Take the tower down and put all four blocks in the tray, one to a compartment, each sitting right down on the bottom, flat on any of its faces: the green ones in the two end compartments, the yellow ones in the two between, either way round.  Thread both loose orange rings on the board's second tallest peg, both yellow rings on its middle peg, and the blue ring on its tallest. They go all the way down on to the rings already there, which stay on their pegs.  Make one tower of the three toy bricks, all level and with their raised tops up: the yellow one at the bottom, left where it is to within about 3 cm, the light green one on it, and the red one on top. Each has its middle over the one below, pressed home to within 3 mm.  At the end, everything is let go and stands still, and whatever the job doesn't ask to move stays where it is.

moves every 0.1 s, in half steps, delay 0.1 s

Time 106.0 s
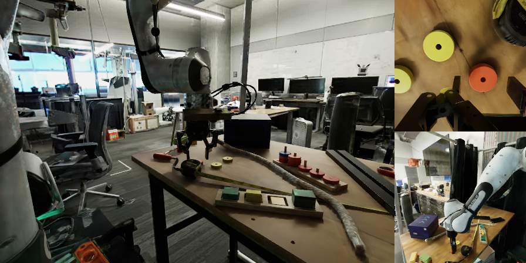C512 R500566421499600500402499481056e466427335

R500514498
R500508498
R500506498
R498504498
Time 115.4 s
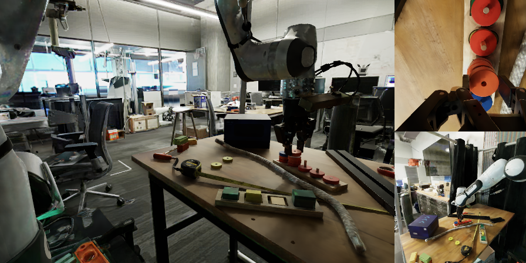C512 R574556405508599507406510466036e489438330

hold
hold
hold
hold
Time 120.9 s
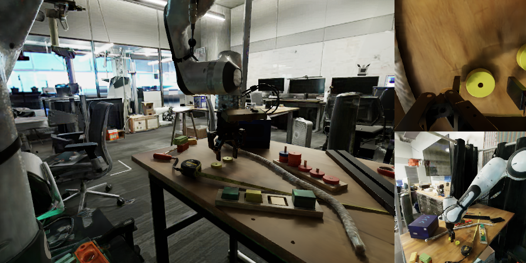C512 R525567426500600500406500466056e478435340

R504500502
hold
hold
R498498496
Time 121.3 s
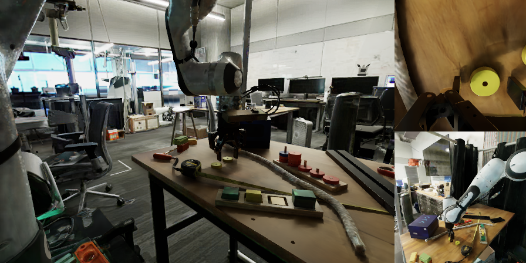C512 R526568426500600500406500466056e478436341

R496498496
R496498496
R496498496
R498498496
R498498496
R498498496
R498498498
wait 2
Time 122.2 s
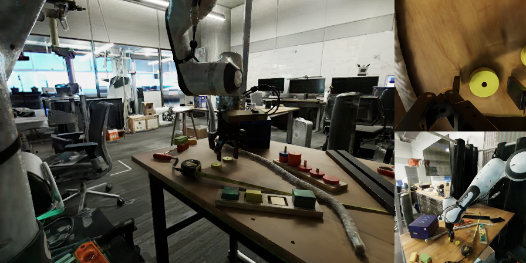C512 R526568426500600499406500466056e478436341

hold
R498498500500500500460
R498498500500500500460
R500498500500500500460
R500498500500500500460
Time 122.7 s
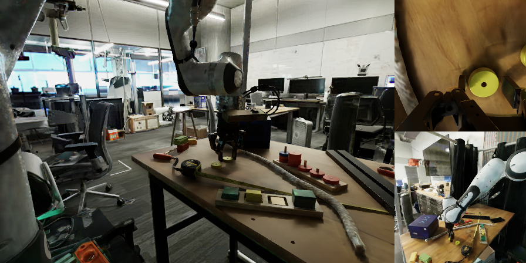C512 R526568426500600499406500466036e478436341

R500498498500500500465
R500498498500500500465
R500498498500500500465
hold
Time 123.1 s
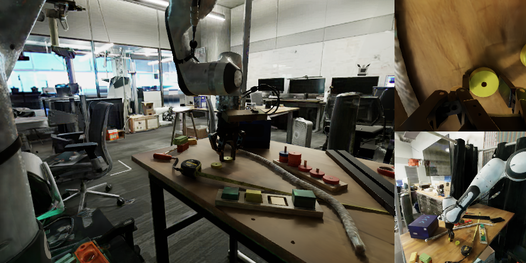C512 R526568426500600499406500466036e478436340

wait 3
R500480498
R500462498
R521432487502500498490
R542410473504500498490
R562420460506500498490
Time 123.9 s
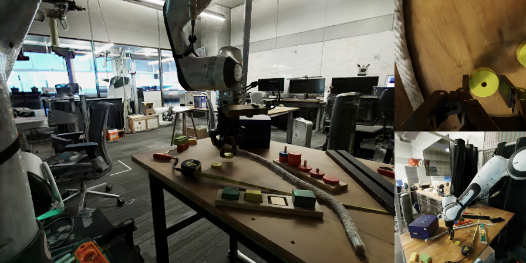C512 R528561425502600499406501467036e476433338

R573438452506498500490
R575460447506498500490
R550484463504498502490
R550494463504496504490
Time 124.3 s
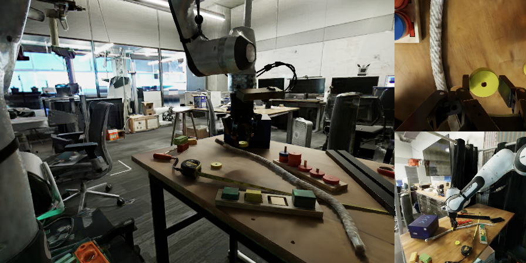C512 R540551418505600500406505468036e475430333

R554498463504496504490
R568496458506496502490
R556496467506496502490
R562498468506498502490
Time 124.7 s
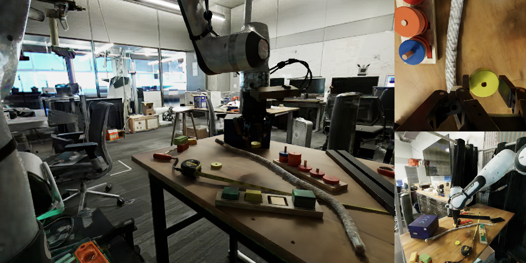C512 R549551411506600500406505467036e477430330

R566498468508496502490
R576500463508496500490
R561502474508496500490
R567506474508498500490
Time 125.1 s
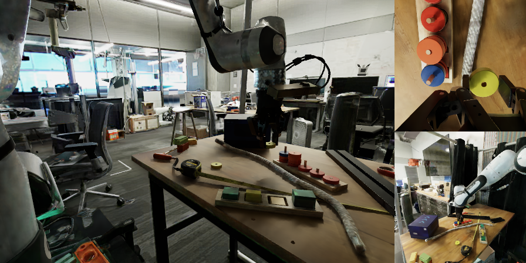C512 R558549404507600501406507467036e479430328

R571510476508498500490
R579512473510496499490
R565514484510496499490
R563520486510496499490
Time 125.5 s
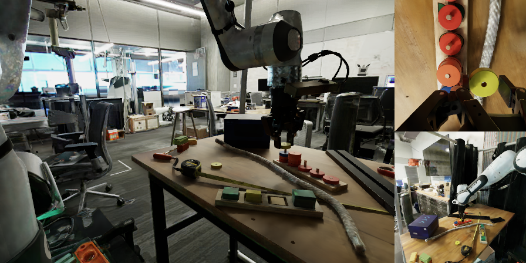C512 R566548398508600501406508467036e481430326

R558524493510496499490
R556524497510496499490
R552524499510496499490
R544522503510498499490
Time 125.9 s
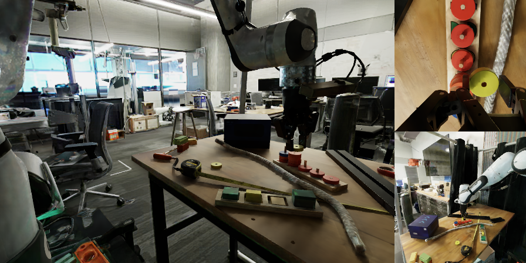C512 R572549394509600501406509467036e483432325

R535528508510498499490
R527532512510498497490
R523534515510496497490
R523536513510496497490
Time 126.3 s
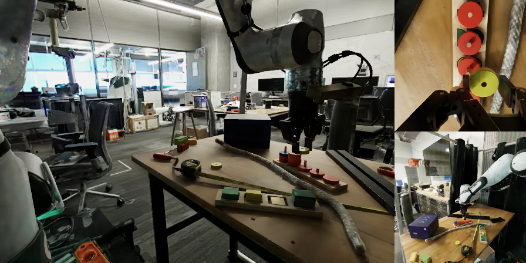C512 R574551393509600502406510468036e485433325

R523536511508496498490
R521534509508496500490
R519532509508496500490
R519526509508496498490
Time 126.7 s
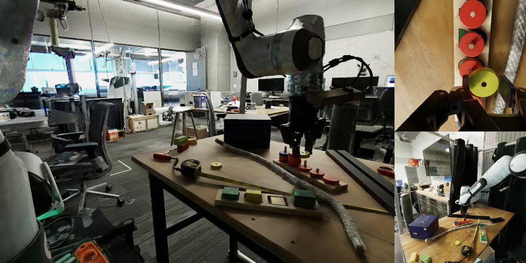C512 R575554393509600503406510467036e486434326

R519520511508498498490
R517518509506498498490
R517516509506498498490
R517516509506498500490
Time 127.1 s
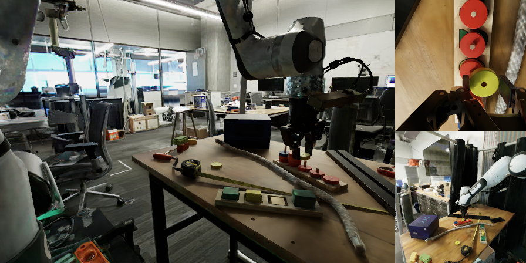C512 R575555394510599504406510467036e487435326

R512516507506496500490
R510512507
R506506506
R504500504
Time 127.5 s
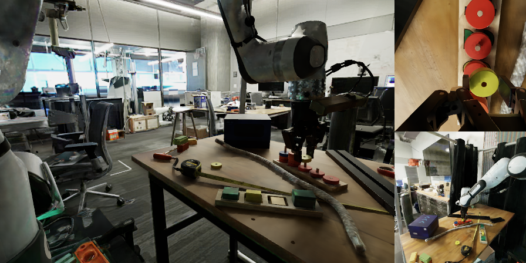C512 R577557394510599506407511466036e488436326

R500496502
R500496502
R498496500
R496498500
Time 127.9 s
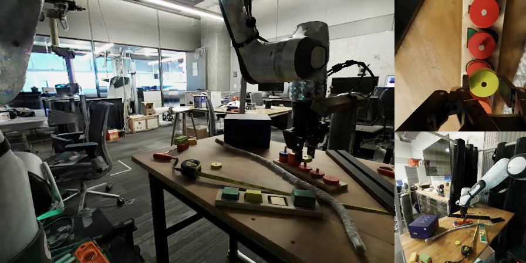C512 R577557395510599506407512466036e488436327

R496498498
R496498498
R496500498
R496500498
R496500498
R496500498
R496500498
R496500498
R496500498
R496500496
R496500496
R496500496
R498504498
R500510500
R506508502
R510508505
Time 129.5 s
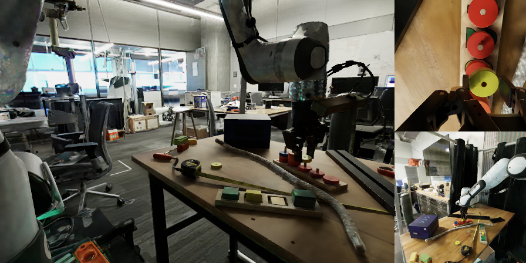C512 R577557395510599506407511466036e489436327

R514508507
R517506509
R515506509
R512506507
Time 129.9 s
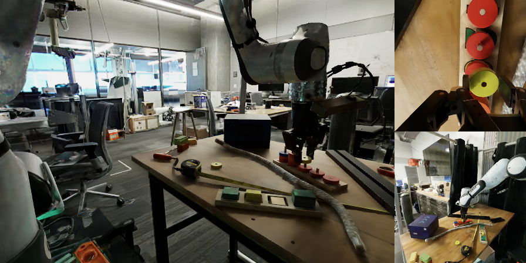C512 R577558395509599506407511466036e489436327

R510506505
R510506505
R510506505
R510506505
R510506505
R510506505
R510506505
R506506504
R504506502
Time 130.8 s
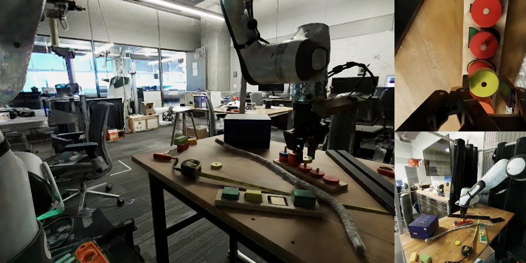C512 R578558395509599507407511466036e490437327

hold
R502494500
R500492500
R500492498
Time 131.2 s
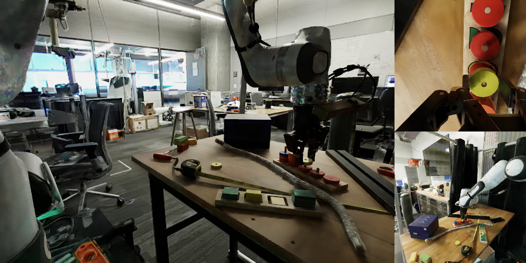C512 R578559396509599507406511466036e490438327

R498494498
R498494496
R498494496
R496494498
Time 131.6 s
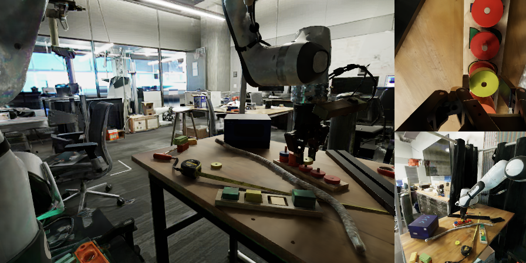C512 R579559396510599507407511466036e490438327

R496494498
R496496498
R496498496
R496500496
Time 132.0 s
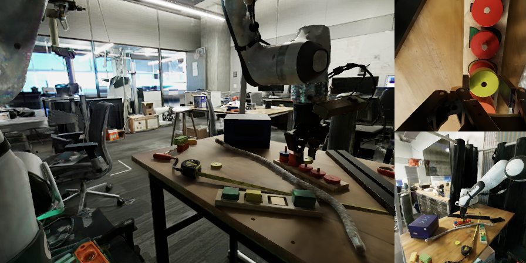C512 R579558396510599507407512466036e490438327

R496500496
R496502496
R496502496
R496502496
R498500496
hold
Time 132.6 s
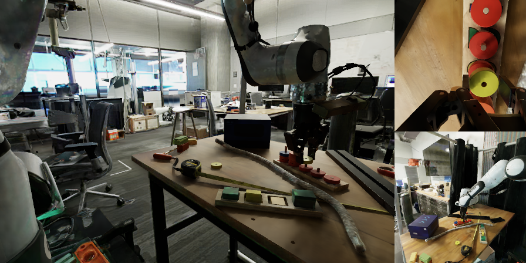C512 R578558396510599506407511466036e490438327

hold
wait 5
R498506500
R496512498
R498520500
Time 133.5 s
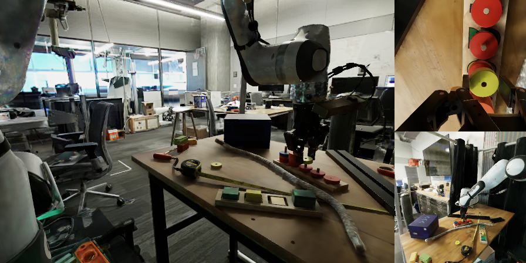C512 R578559395509599506407511466036e490437327

R500526502
R504522506502502498514
R506520508502502498512
R509516510502502498512
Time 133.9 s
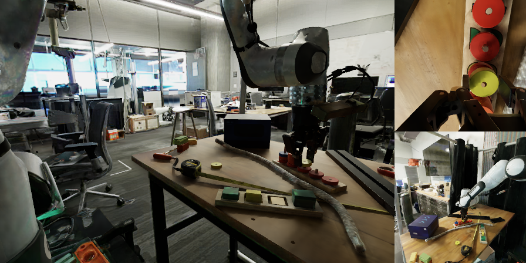C512 R577560394509600505406510466041e490437327

R511514509502500498506
R513512511
R513512511
R513512511
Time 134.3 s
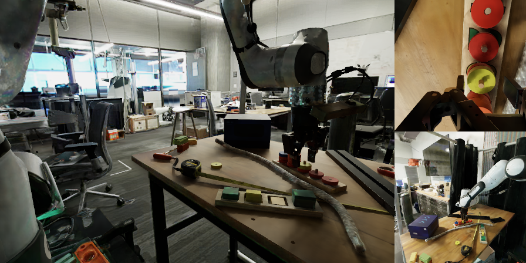C512 R577561394509599505407510466048e490438327

R511510509
R508506508
R508502506
R506498504
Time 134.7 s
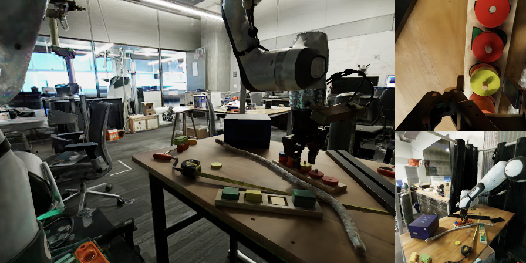C512 R578562395509599506407511466048e491439328

R502476504
R498456502500502500500
R464434508498504502508
R429416512496508506508
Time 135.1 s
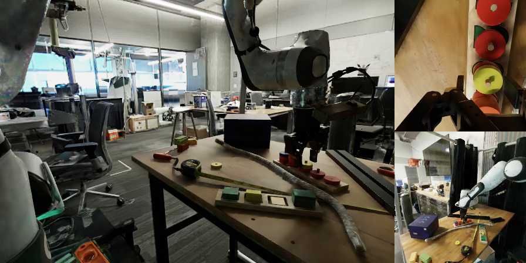C512 R579560397511599507406513467050e490438328

R397422514494508508506
R379438513494508508500
R370456506494506508500
R393474492496506508500
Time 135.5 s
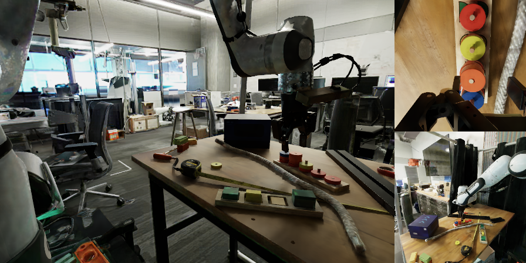C512 R569550403510599505405511470056e484433328

R395484488496506508500
R393488488496506508500
R383488495497506510500
R401488494496506508500
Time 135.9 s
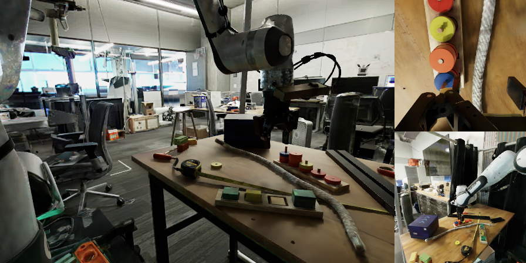C512 R557550405508600504404509472056e478429328

R398488496498506508500
R396488496498506508500
R386490497498508508500
R403490494498506506500
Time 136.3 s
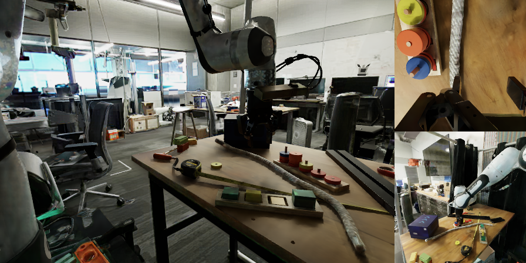C512 R545550408506600503404507474056e474427328

R401492494498506506500
R400496496498506506500
R390502499498508508500
R408500496498506506500
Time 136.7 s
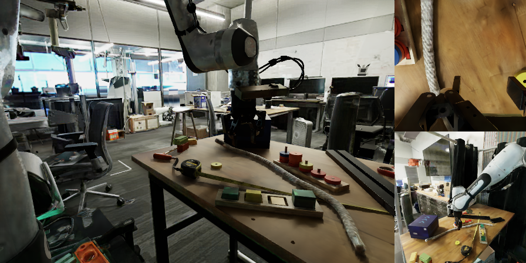C512 R533550411504600502403505476056e470425328

R410512495498506506500
R412524495498508506500
R410532495500508506500
R429526492500506504500
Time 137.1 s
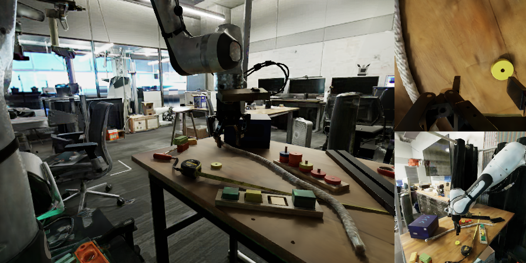C512 R522553414503600500402503479056e467424329

R447534489500506504500
R465540486500506504500
R475546485500506506500
R479548487498506506500
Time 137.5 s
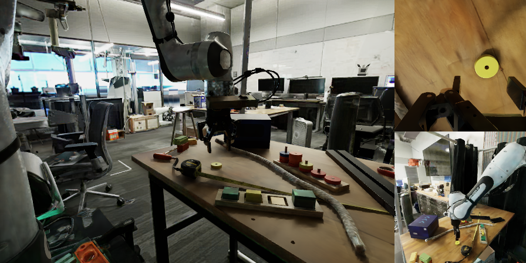C512 R517558414501600500402501481056e467425330

R483536489498504504500
R487530489
R491524490
R493522488
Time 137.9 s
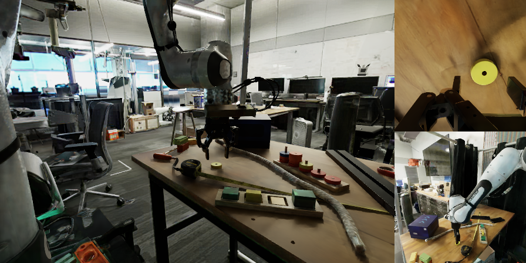C512 R515563414500600500401500483056e469427332

R493524488
R493524488
R493520488
R493516488
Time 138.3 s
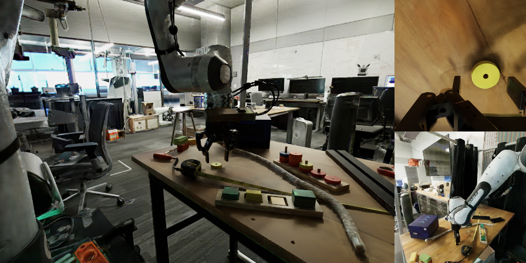C512 R515566414500600500401500483056e470428333

R493514488
R493510488
R495508488
R495504488
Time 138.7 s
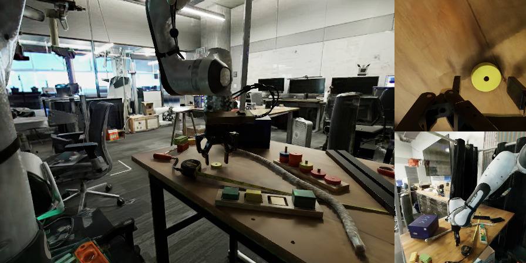C512 R515567414499600500401499483056e471428334

R495504488
R495502488
R493502488
R493502488
R493502488
R496500492
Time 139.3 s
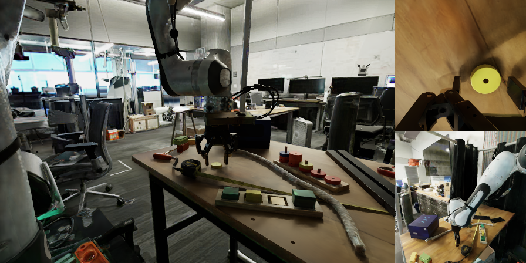C512 R515568414499600500401499483056e471428334

R498498494
R500496496
R500494498
R500494498
R500494498
R500494498
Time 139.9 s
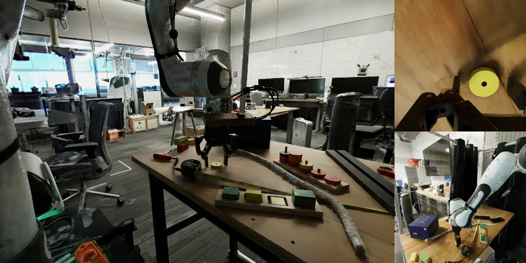C512 R515568413500600500401499483056e471428334

R500496498
hold
hold
hold
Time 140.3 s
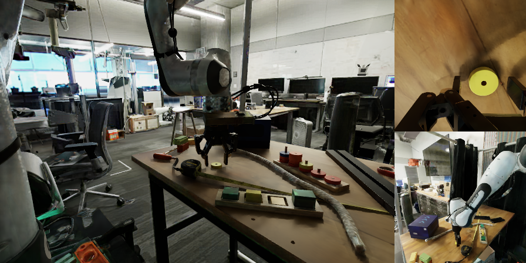C512 R515567413500600500401500483056e470428333

hold
R500502500500500500460
R500502500500500500460
R500502500500500500460
R500500500500500500460
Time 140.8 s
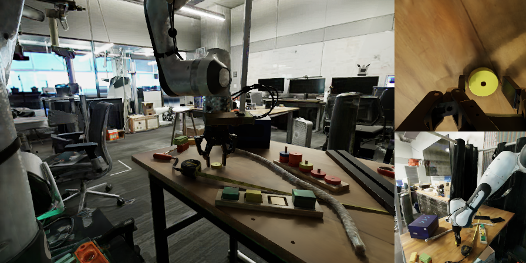C512 R515567413500600500401500483036e470428333

R500500500500500500465
R500500500500500500465
R500500500500500500465
hold
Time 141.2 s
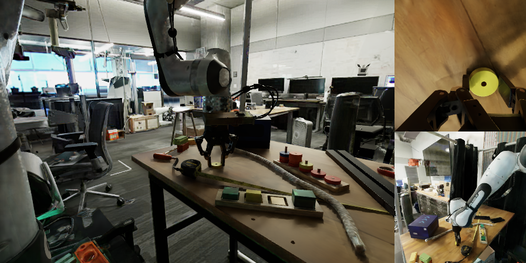C512 R515567413500600500401500483036e470427333

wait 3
R502482500
R504462500
R528448492502496498490
R551440483
R565444474500492500490
R580454469500490500490
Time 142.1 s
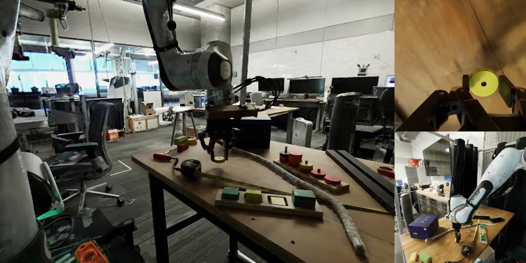C512 R520560412503600501402503483036e469426330

R586464471500490502490
R591472473500490502490
R567482482500490504490
R569486484500490504490
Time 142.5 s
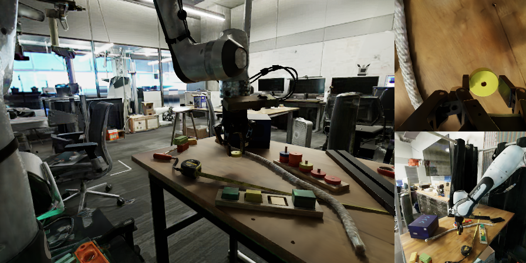C512 R533555407506600502402506481036e469425328

R573490486500488504490
R585490483500488504490
R571496488500490504490
R575498487502490506490
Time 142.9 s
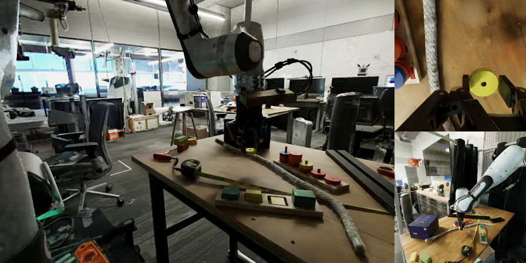C512 R543552403508600502403508478036e471425326

R579500487502490506490
R591498486502488504490
R574502492502490506490
R578504491502490506490
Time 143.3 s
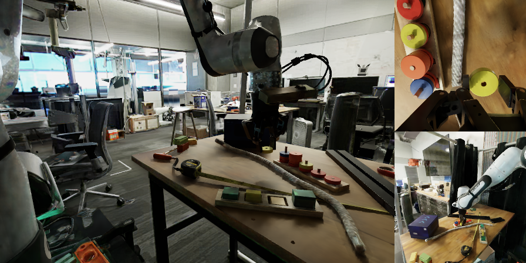C512 R554551399510599503404510476036e475427325

R582504491502488506490
R587502489502488504490
R572504494502490506490
R566508494502490506490
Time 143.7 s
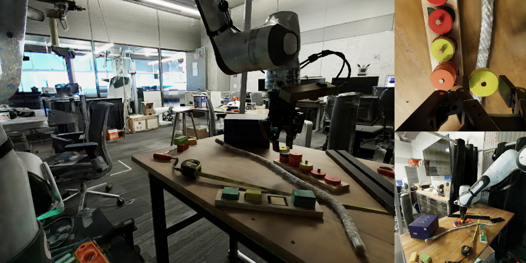C512 R565550396511599504404512473036e479429325

R560512496502490506490
R556514497502490504490
R552514497502490504490
R542512499502490506490
